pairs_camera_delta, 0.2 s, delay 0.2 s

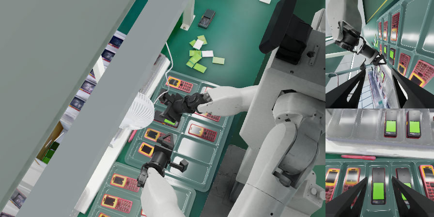R 7 7 1719, -63 12 76, 37 -82 44, 59. L 24 126 1561, 35 -59 73, -18 72 67, 63. Camera 1604, 0 -46 -89

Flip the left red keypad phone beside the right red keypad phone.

R: position x=+53 y=-38 z=-37 rotation rx=+2.9 ry=-5.7 rz=+2.3 grip=+1 | L: grip=+1
